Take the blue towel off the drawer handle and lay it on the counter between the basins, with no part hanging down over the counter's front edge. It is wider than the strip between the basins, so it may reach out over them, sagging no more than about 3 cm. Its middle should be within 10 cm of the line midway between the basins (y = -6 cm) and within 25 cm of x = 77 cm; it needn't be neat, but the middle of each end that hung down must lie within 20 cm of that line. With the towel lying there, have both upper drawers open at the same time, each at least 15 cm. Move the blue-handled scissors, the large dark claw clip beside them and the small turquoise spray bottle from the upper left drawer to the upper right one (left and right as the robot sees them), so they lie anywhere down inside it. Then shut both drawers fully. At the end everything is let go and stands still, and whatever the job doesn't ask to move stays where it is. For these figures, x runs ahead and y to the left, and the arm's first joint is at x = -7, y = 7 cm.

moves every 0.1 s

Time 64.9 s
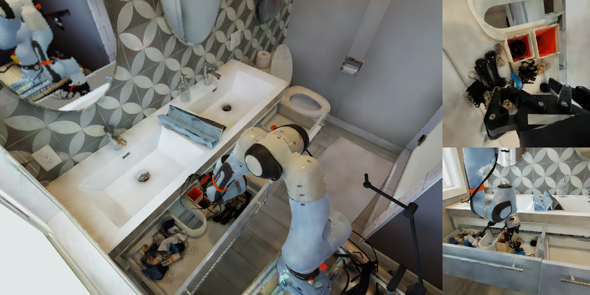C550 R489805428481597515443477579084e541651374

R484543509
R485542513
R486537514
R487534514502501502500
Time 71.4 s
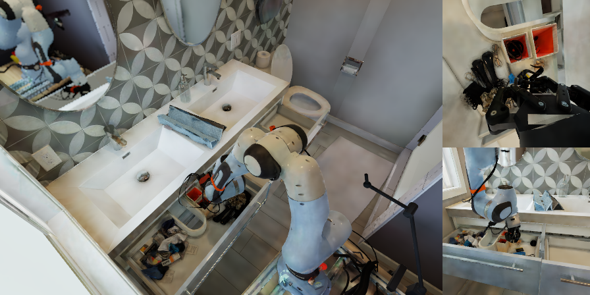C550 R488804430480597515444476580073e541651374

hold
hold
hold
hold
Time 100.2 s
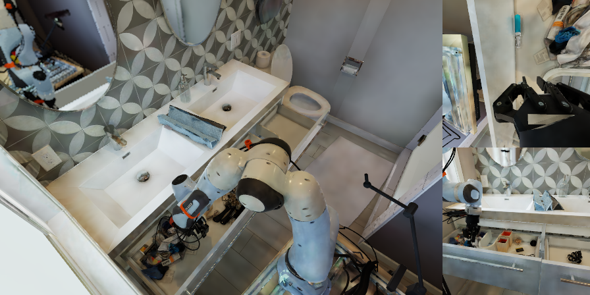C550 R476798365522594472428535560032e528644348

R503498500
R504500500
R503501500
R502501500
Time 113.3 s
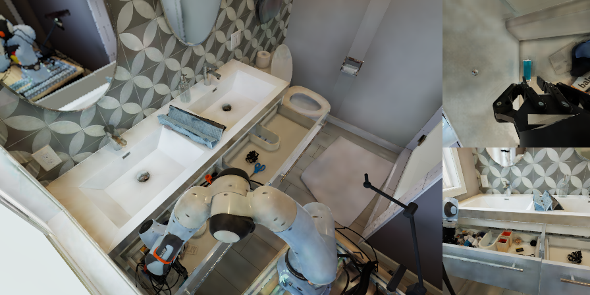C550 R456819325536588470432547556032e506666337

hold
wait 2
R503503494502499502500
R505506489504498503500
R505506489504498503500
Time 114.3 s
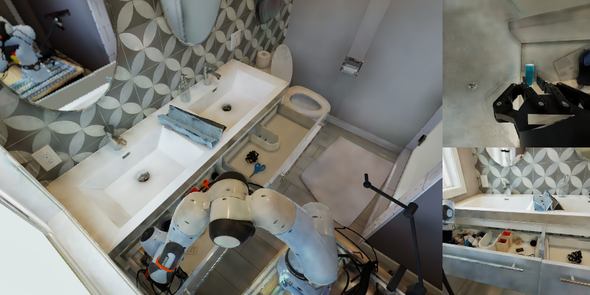C550 R457823321534590473428543555032e505667334

R507508499
R507507498
R507507498
R507507497
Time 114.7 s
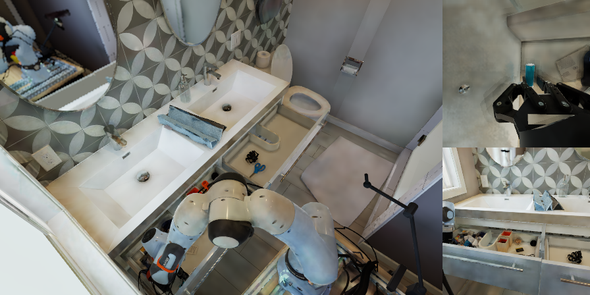C550 R458825321534590474429543555032e504668335

R506507496
R506506496
R505504496
R504502497
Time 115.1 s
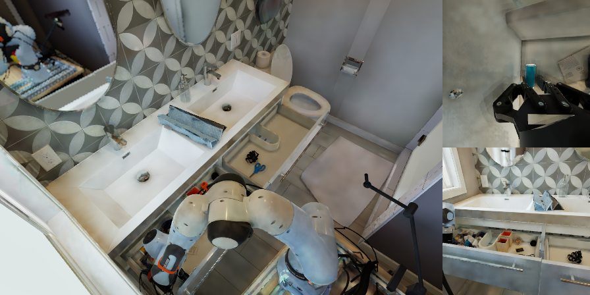C550 R458827321534590474429543555032e504669334

R504501497
R504501497
R504501497
R504501497
R504501497
R504501497
R504501497501502501468
R504501497501502501468
R504501497501501500472
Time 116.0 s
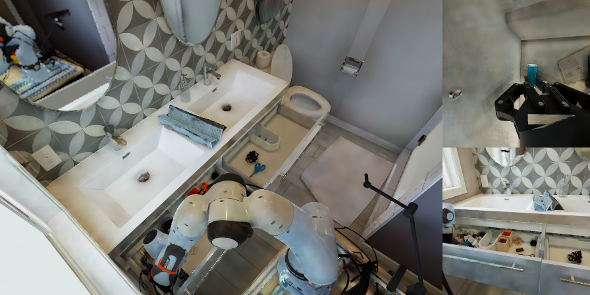C550 R458827321534590474429543556022e504669334

R504500497500501500478
R504500497500501500478
R504500497500501500478
R504500497
R504500497
R504500497
R504500497
R502493499
R499486501
R495474505
R491462508
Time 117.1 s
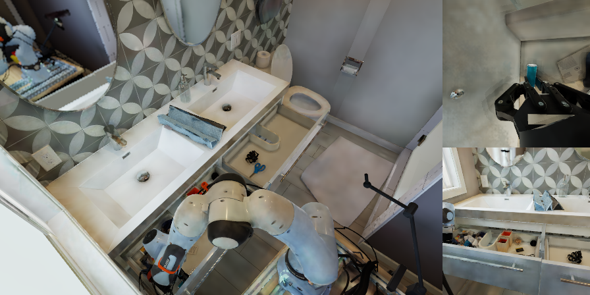C550 R457826321533591474428542556022e504668334

R487450512
R487442515
R487438518
R487438519
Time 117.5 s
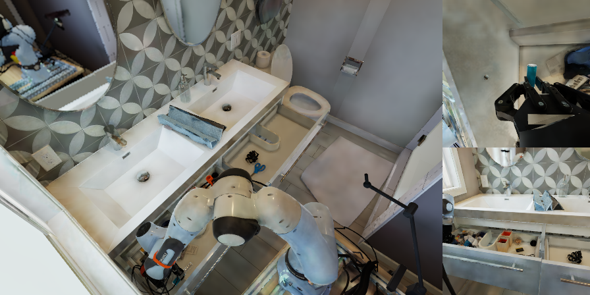C550 R452813323532591474428541556022e508662334

R492454516
R497470512
R502484508
R504491506
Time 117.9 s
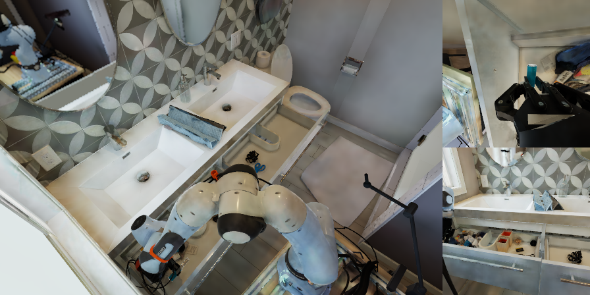C550 R450805325532591474428541556022e511657334

R504493506
R502493506
R500493505
R499494503
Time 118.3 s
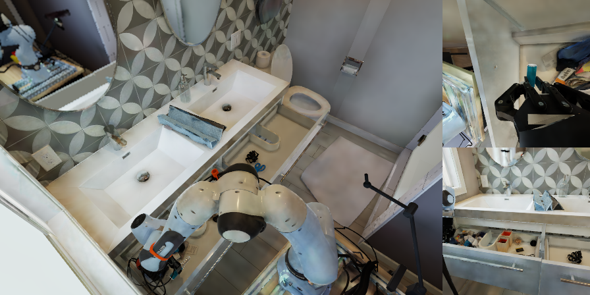C550 R451804327534590474429543556022e511657335

R499496501
R499498499
hold
hold
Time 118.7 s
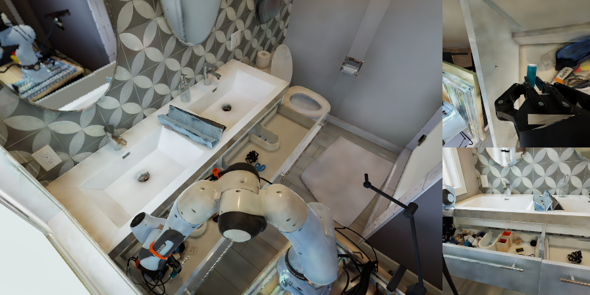C550 R451803327534590474429543556022e512657335

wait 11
R515500518
R531499536
R545498553
R552494564
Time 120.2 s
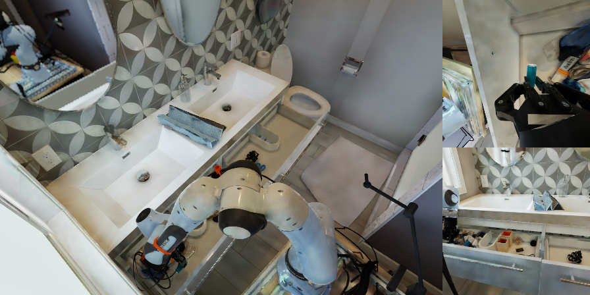C550 R458805336536590474431544557022e513655337

R555491566
R555489564500499503490
R555489560500499504490
R554490558500498504490
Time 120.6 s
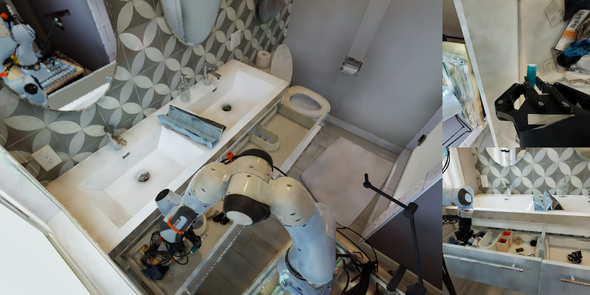C550 R473804356536590474431544558022e519651344

R554491557500498504490
R554491558500498503490
R553491558500498504490
R552492558500498504490
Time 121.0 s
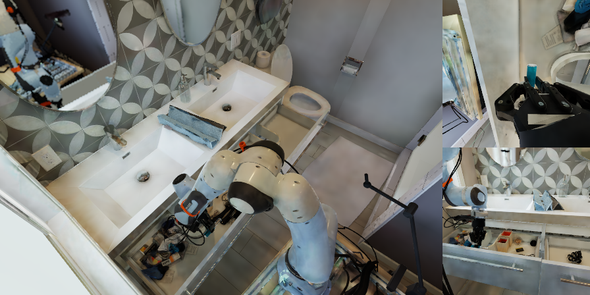C550 R488802374536590474431544558022e524648349

R552493558501498505490
R552494558502498506490
R551495558503498507490
R551495558503498507490
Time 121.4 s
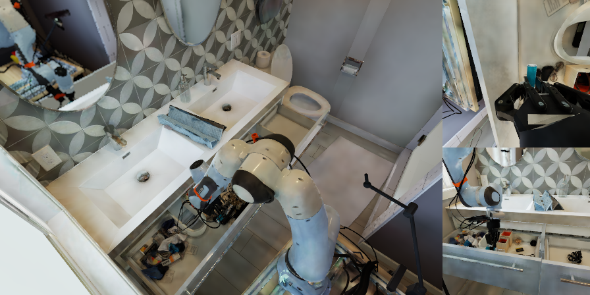C550 R501802391533591475430541559022e529646355

R551495558503498507490
R551495558503498507490
R551495559503498508490
R550496559504498508490
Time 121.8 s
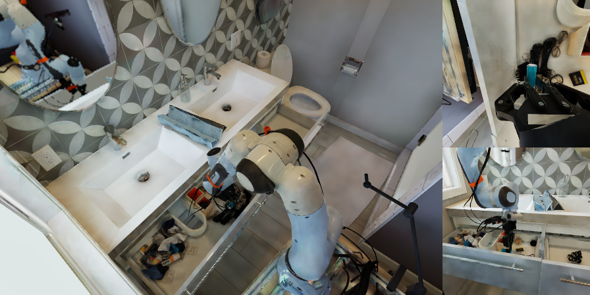C550 R516802409529593478429536560022e534646361

R550496559504498507490
R550497560504498507490
R549498562504497506490
R548500564504497506490
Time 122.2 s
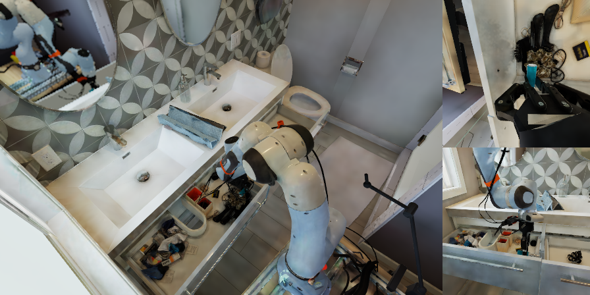C550 R531800426523595481427530562022e540646367

R548502566504498506490
R549505567504498505490
R548506568504498506490
R548507568504498506490
